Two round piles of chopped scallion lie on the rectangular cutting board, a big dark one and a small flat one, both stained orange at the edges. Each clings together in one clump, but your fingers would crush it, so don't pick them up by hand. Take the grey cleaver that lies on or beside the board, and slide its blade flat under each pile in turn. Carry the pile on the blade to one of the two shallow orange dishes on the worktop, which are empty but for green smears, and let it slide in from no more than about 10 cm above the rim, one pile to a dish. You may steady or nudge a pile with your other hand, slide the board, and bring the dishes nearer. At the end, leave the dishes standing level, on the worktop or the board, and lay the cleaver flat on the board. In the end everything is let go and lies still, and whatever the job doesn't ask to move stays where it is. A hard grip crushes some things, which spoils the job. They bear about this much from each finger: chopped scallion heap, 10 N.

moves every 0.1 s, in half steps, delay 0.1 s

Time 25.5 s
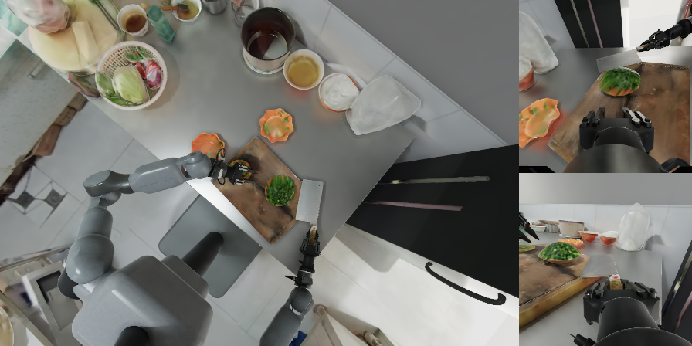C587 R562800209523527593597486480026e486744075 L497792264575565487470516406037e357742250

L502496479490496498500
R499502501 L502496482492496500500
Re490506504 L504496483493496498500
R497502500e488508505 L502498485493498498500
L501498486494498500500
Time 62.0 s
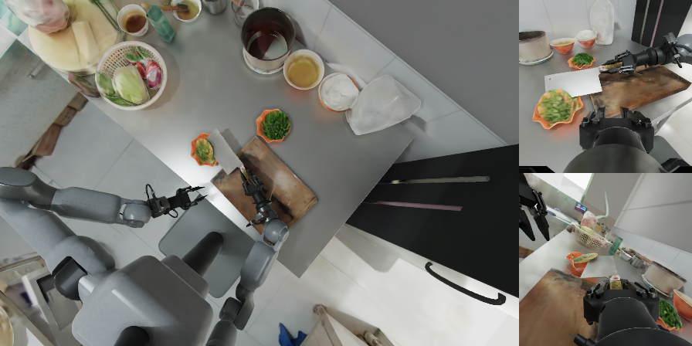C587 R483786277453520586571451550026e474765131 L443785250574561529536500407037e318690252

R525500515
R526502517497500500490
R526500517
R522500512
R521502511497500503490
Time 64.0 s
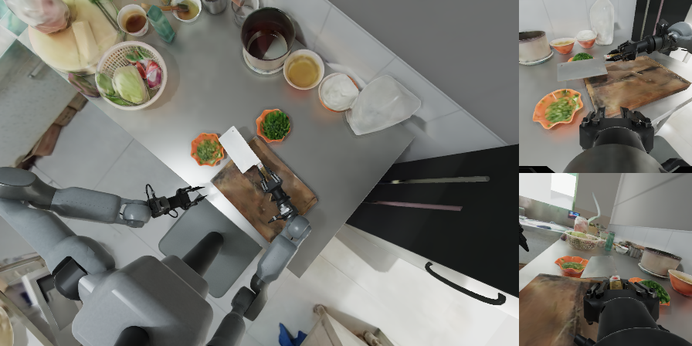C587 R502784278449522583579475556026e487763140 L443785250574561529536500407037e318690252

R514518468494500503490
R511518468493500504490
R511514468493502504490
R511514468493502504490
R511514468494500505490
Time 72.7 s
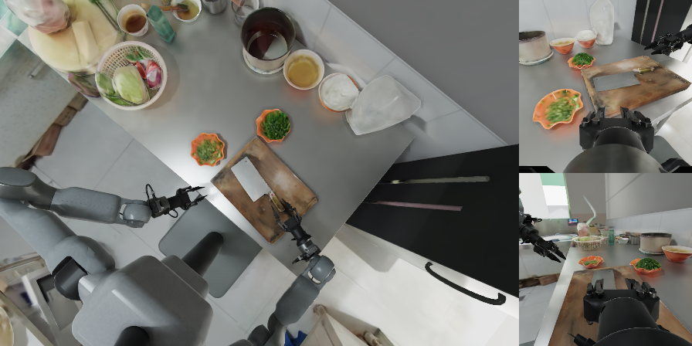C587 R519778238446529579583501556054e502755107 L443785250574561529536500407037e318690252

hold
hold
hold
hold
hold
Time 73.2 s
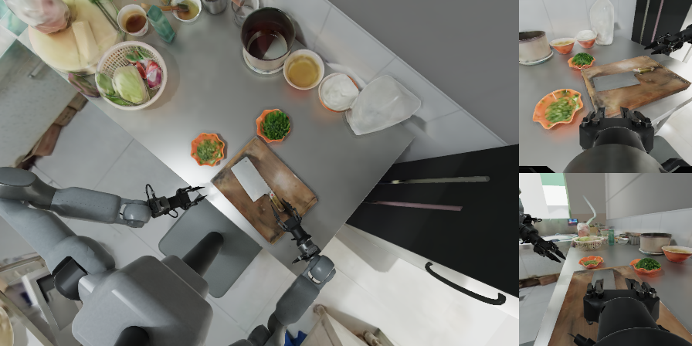C587 R519778238446529579583501556054e502755107 L443785250574561529536500407037e318690252

done
